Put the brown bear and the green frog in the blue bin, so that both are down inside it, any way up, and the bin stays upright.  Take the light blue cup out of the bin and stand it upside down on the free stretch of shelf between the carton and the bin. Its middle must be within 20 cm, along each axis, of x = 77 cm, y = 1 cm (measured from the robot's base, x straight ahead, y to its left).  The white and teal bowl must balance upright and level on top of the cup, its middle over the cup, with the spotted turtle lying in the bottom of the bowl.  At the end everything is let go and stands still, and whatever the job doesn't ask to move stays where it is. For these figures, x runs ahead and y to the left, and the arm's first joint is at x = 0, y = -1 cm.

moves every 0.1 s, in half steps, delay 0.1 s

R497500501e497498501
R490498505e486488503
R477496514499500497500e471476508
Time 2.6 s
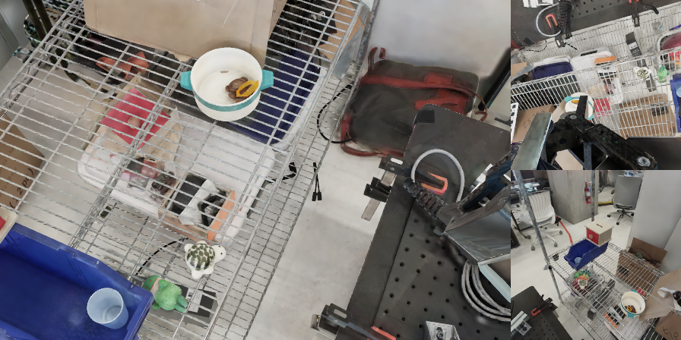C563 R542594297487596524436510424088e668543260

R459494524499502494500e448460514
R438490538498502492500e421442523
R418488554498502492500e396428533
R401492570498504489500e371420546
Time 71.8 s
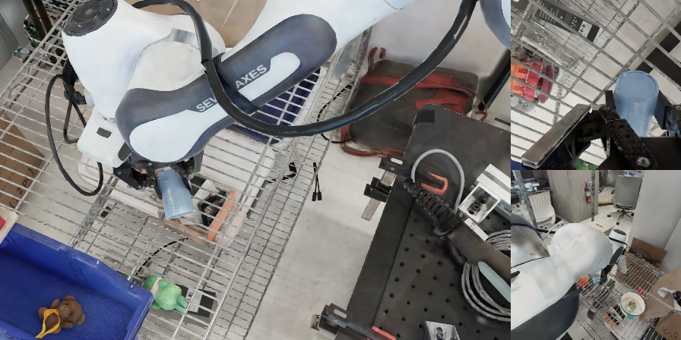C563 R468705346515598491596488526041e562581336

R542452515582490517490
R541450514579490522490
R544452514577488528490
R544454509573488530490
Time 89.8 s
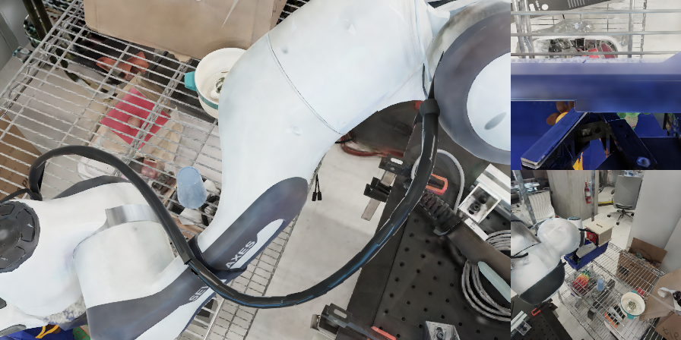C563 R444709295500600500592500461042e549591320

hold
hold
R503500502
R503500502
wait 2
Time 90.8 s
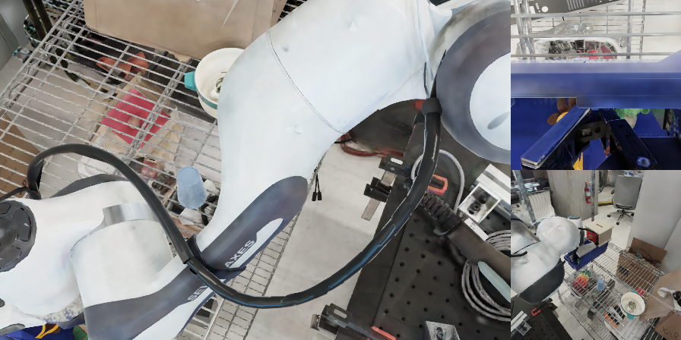C563 R444707295500600501592500460042e549590320

R502418497498502499500
R506410494498506499500
R508402498502514497500
R510398499505522496500
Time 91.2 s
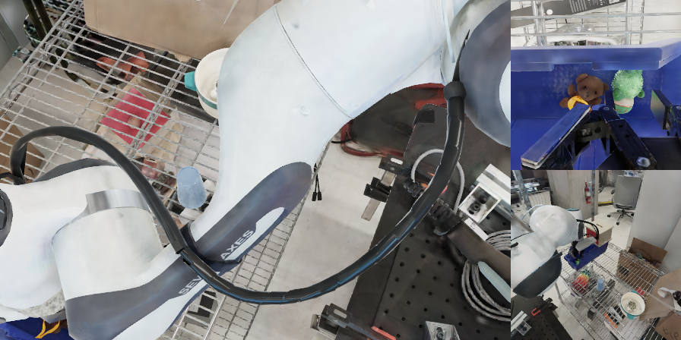C563 R443696295501600502591500459042e550584319

R515374510510536495500
R517352518515546495500
R523338538518554497487
R528332556520558498488
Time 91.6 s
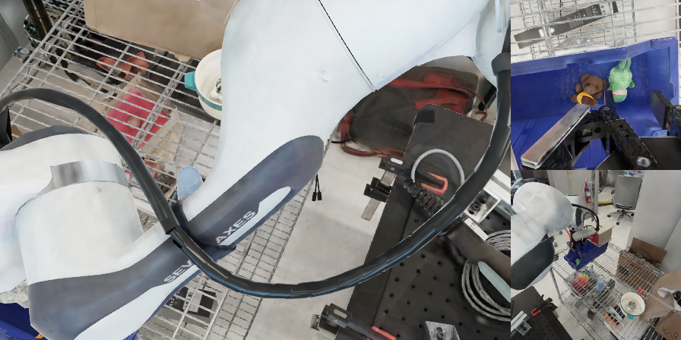C563 R444678297505600507584500446040e553574317

R537342580521562501491
R544356599519564503500
R554382624516566505500
R560404640515566507500
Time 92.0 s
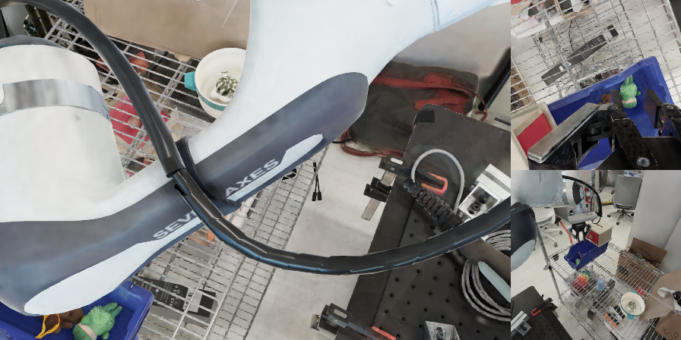C563 R449652308508598515565507424029e560561315

R567432655513568509500
R571450659512568510500
R575474662511568512500
R575492662509568513500
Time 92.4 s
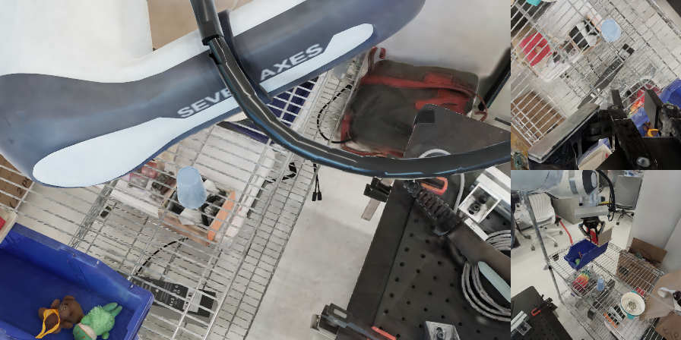C563 R458640331511598519537514408029e569552318

R570518658506566516500
R563538654505566518500
R558566646502564520500
R552586638499564521500
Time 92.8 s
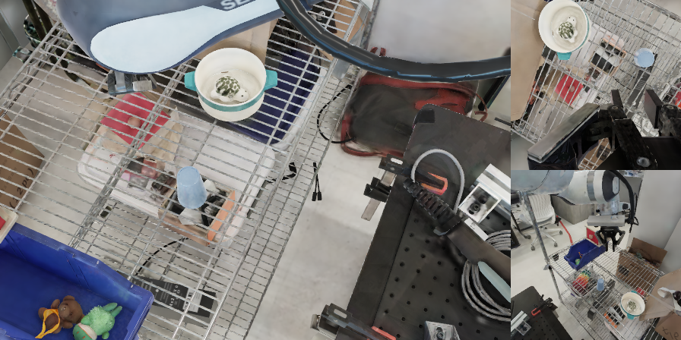C563 R469640357512597519504518402029e577548324

R546612622496562521500
R537630609494562520500
R523654583490560520500
R510670566487558520500
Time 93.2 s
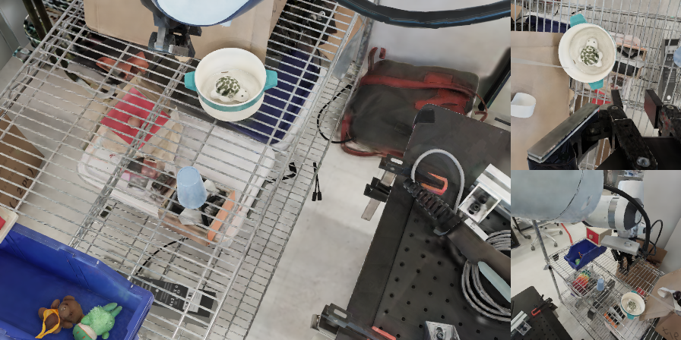C563 R480654378510598515472517405029e581550331

R495672542485554519500
R487668525486548517500
R479640510488538516500
R473614502489532514500
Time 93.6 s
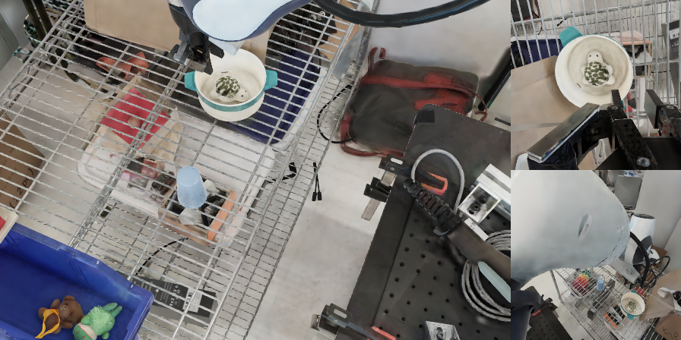C563 R484677386507599507448510415029e579559339

R468572498492522512500
R467540500496514510500e482536513
R467520500497508508500
R468512501498504506500
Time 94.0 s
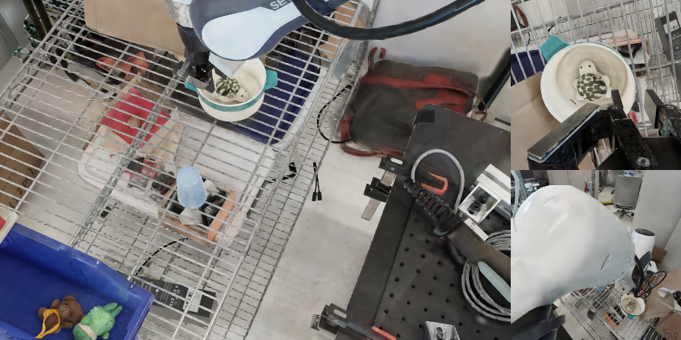C563 R484687386505600503440505420029e578564342

R471512498500502504500
R473516497
R478518498
R484516499
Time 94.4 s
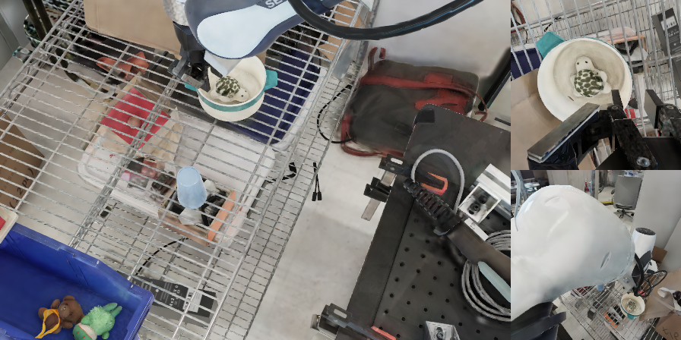C563 R482687386504600503439504421029e577565342

R491512504
R497506505
R500500504
R501496503
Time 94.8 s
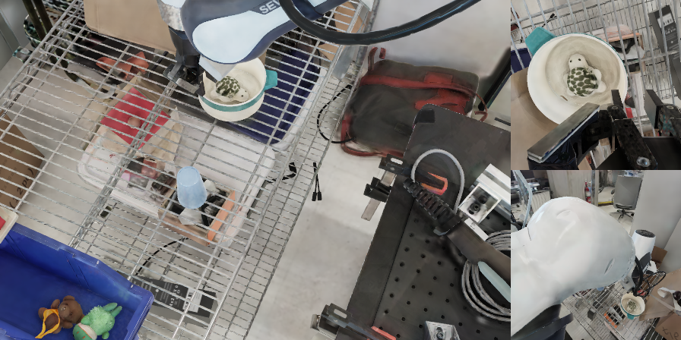C563 R480689386503600502438503421029e576567343

R502494501
R503496499
R504496500
R504498500
R504498500
R504498498
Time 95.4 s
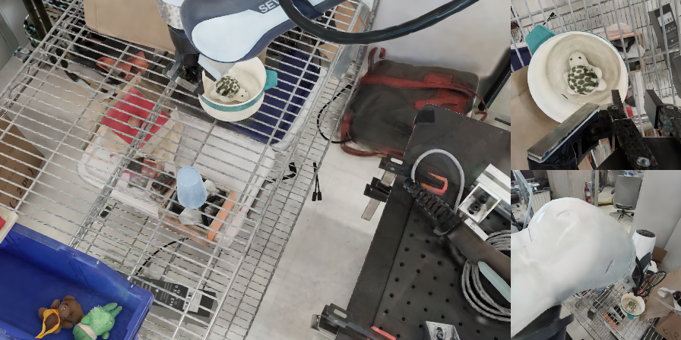C563 R480689386502600502438503421029e576567343

R504498498
R504498498
R504498498
R502498497
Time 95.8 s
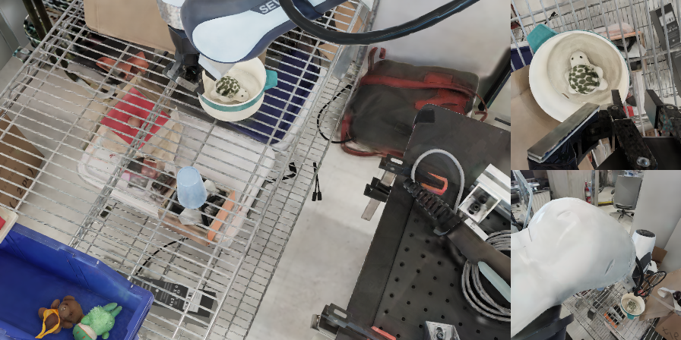C563 R480689387503600503439504421029e576567343

R502498497
R502498497
R504498498
R504506498
R504514498
R504532498
R501550498
R499560502
R495568504
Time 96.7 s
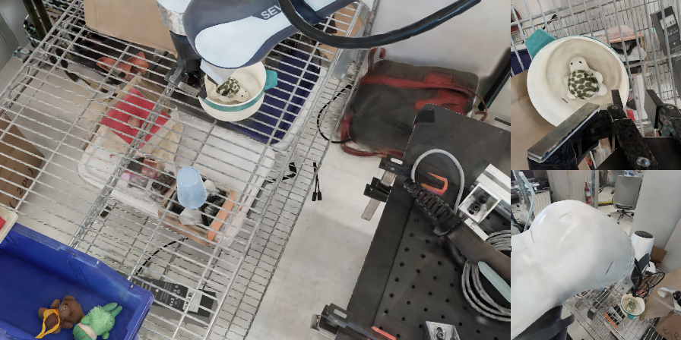C563 R481691385504600502439504421029e576568343

R493566507
R490560508
R488552511
R487546513
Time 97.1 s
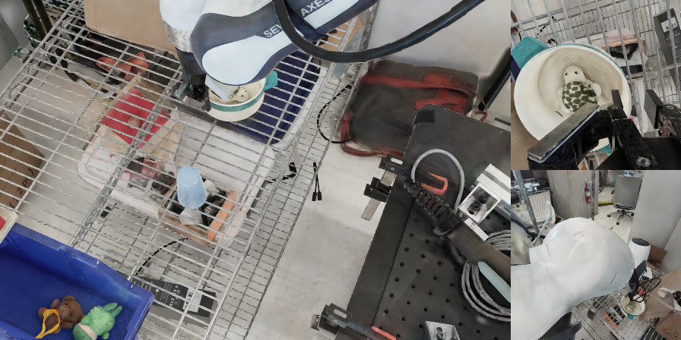C563 R482699384504600502439504421029e575572345

R485534516
R485524516
R483518515
R485514516
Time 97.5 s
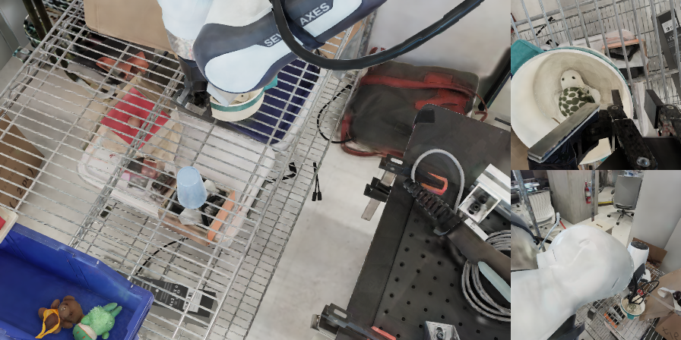C563 R482702384504600501439503421029e574574345

R485514516
R485514516
R487514513
R490512508
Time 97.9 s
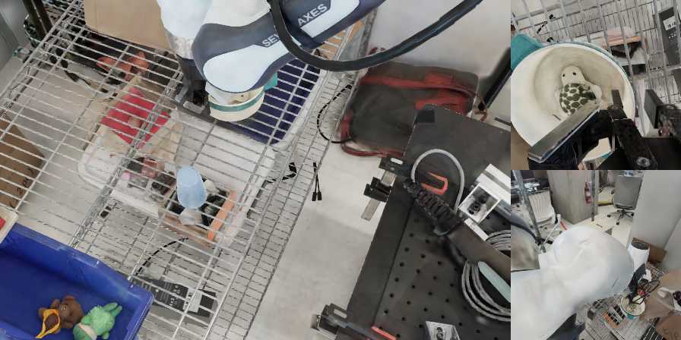C563 R482703385503600502439504421029e573574345

R493508503
hold
hold
R502496501
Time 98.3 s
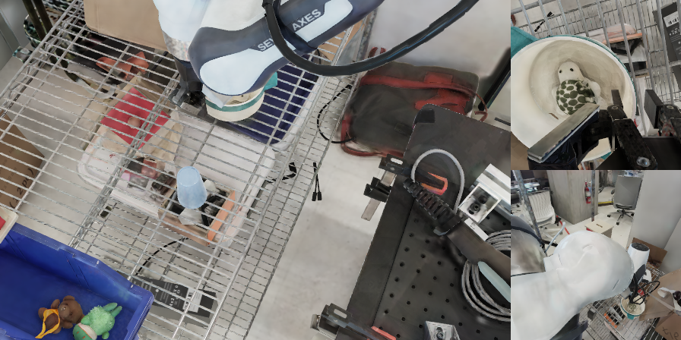C563 R480705386503600502438504421029e572576345

R503496499
R504496498
R504496498
R504496498
R504498498
R504498498
R504498498
R504498498
R504498498
R504498498
R504498498
R504498498
R504498498
R504498498500500500470
R504498498500500500470
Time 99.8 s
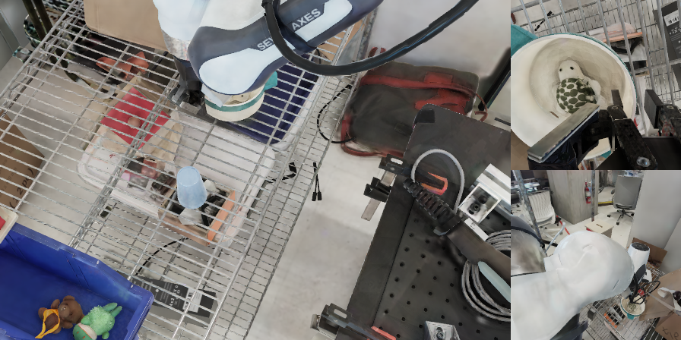C563 R480704386503600503438504421027e572576345

R504496498500500500474
R503496499500500500484
R503498499500500500495
hold
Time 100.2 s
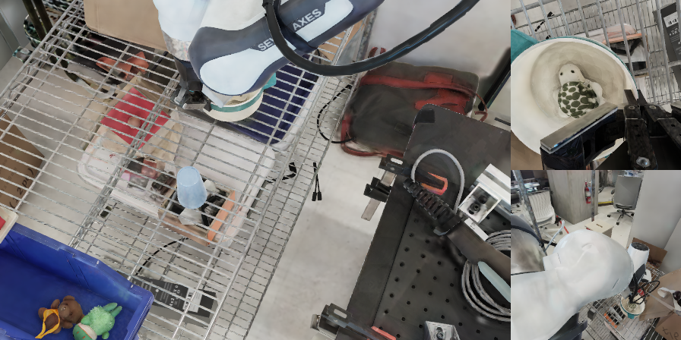C563 R480704386503600503439504421004e572576345

hold
hold
hold
hold
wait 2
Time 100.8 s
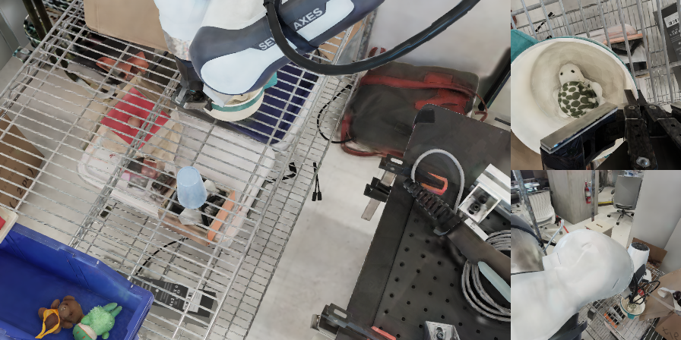C563 R481704386503600503438504421004e573575345

R499488502
R499474502
R496452488
R493432474
R481416429
R474404388
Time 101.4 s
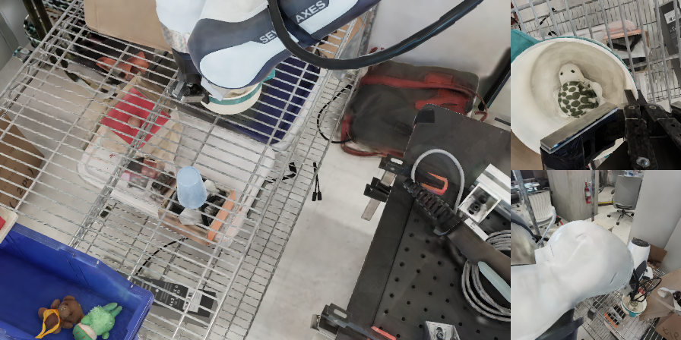C563 R479698386502600504439505421004e573572344

R469404352495504497496
R466408334496506495496
R465418324498506496496
R464428323498506496496
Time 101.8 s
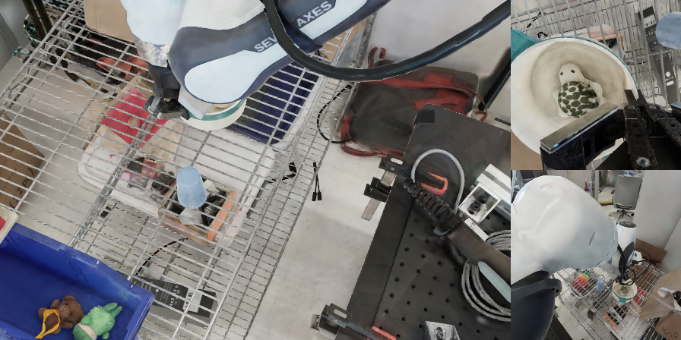C563 R473685367500600504441503420004e573563337

R468450338498508496496
R471468351498508496496
R480500390496508495496
R486524422496508495496
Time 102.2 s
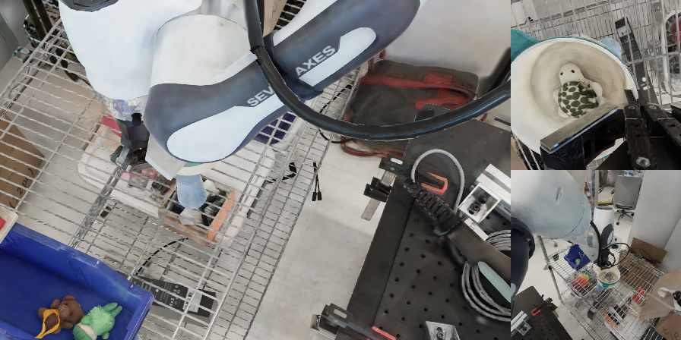C563 R467678343501600505441504419004e571556328

R492524457495508497496
R493520481497508498496
R489512495497508498496
R488508497497508501496
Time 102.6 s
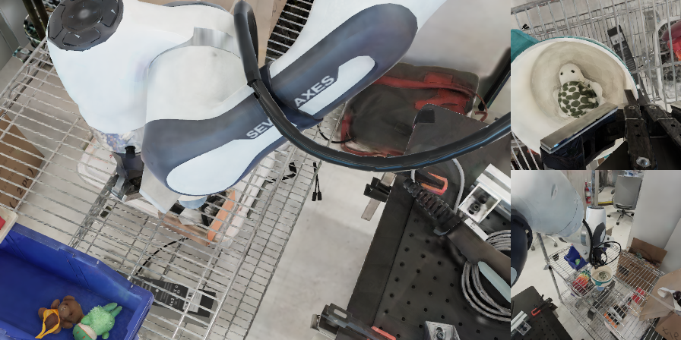C563 R467680336502600504441504420004e570556326

R486506496497506501496
R484506495497506501496
R484506495497506501496
R484506495
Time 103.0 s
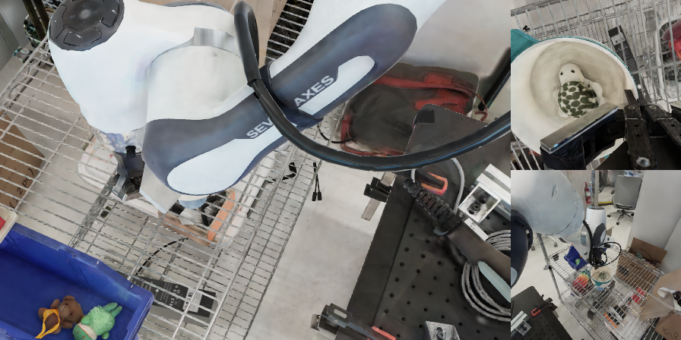C563 R467680336502600504440505420004e570556326

R486504496
R490502496
R494500498
hold
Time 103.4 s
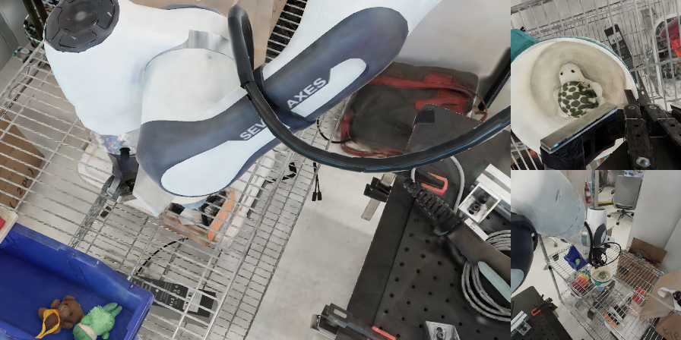C563 R465681336502600503438503421004e569558326

hold
R504498500
R507498500
R506498499
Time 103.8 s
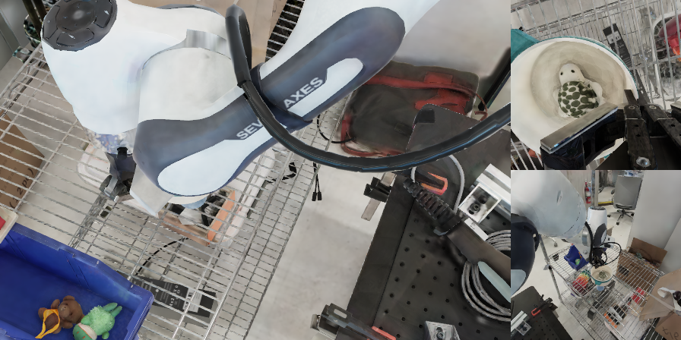C563 R465681336502600503438503422004e568558326

R504498500
R503498499
R503496499
R503496499
R502496501
R502496501
R502496501
R502496501
R502496501
R503512502
R503528502
R503532502
R503536502
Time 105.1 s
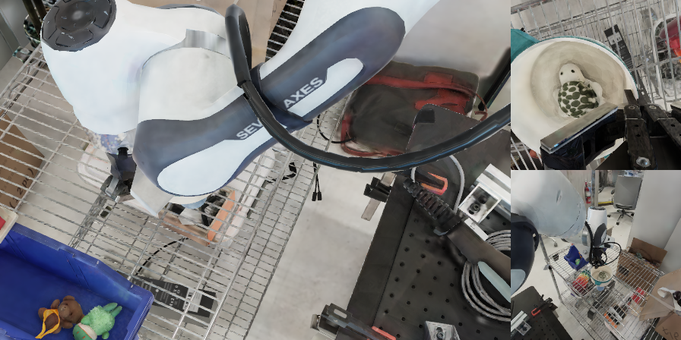C563 R465681336502600503438504422004e568558326

R502532501
R497526501
R494520501
R494518501
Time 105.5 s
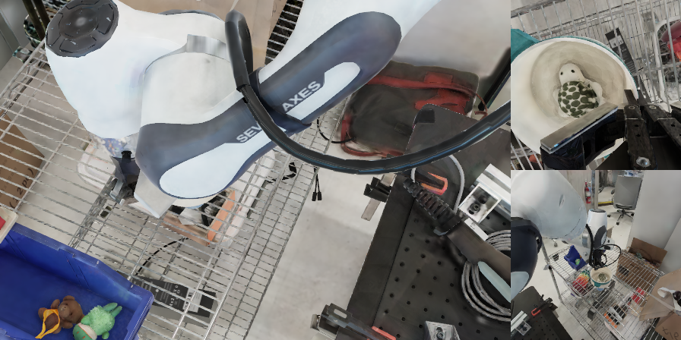C563 R466684336504600502438504422004e568559327

R493516503
R493516503
R493516503
R493514503
R496508502
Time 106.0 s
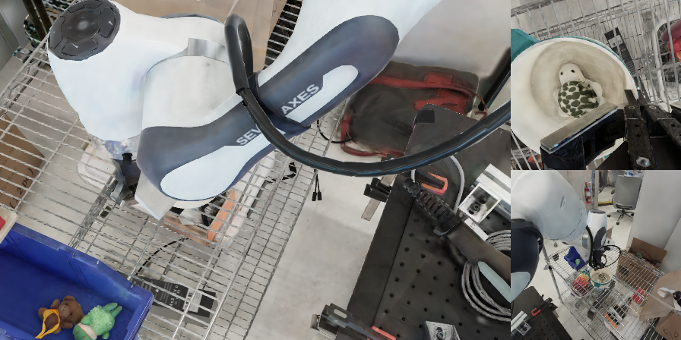C563 R466685336503600502438503422004e567560327

R498504503
hold
hold
hold
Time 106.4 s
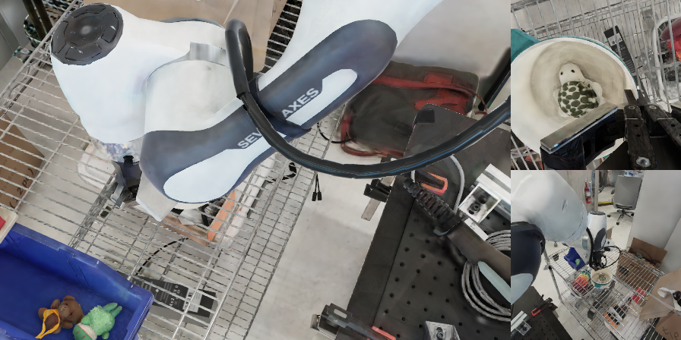C563 R465686336502600502438503421004e567560327

hold
hold
R500498500500500500522
R500498500500502500522
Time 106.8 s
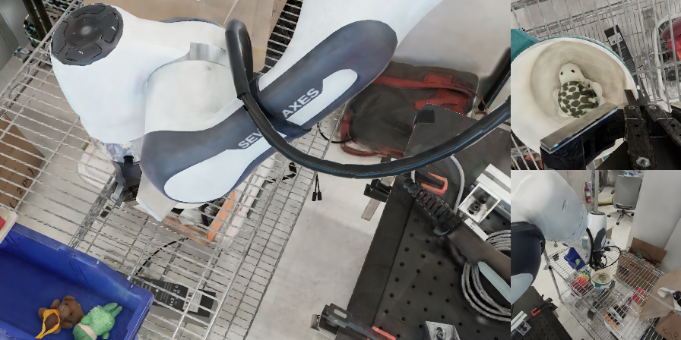C563 R465686336502600503439503421005e567560327

R500498500500502500520
R500498500500500500510
hold
hold
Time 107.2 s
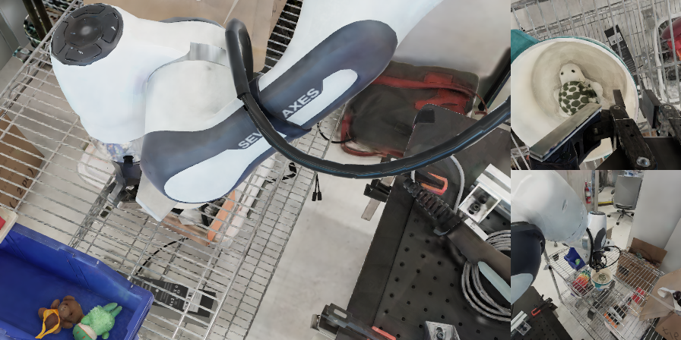C563 R465686336502600503438504421026e567560327

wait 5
R501484498
R501470498
R501446498
R504424498
R523404491
R540388483496500495500
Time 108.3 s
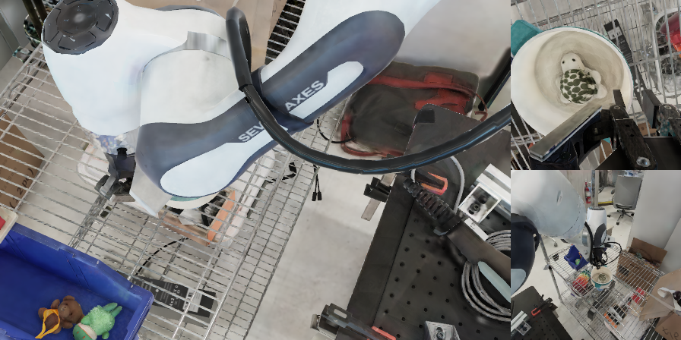C563 R463680337500600505438504421026e569557326

R558400473494500494540
R571416467494498494540
R566450471494498494540
R556476476495498492540
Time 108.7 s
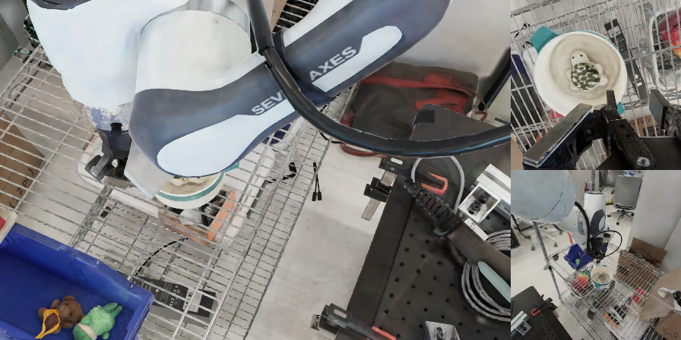C563 R466665335499600505437504422044e575550323

R542494482494498494539
R531500484493498493530
R525502487492498495520
R520500487492498495510
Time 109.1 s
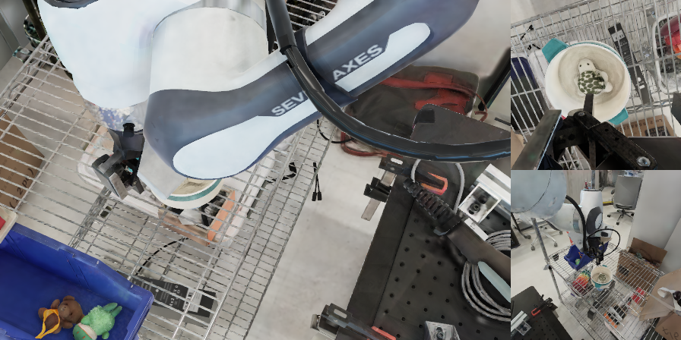C563 R470663334501600506438505422082e577546321

R516498489495498497500
R512496493
R508494495
R504496498
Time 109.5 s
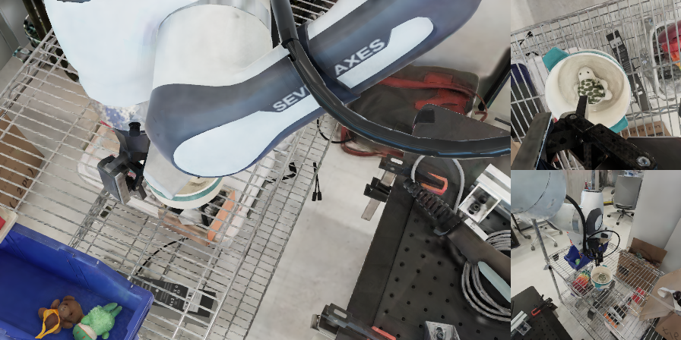C563 R472664333502600503438504422088e578546322

hold
hold
hold
hold
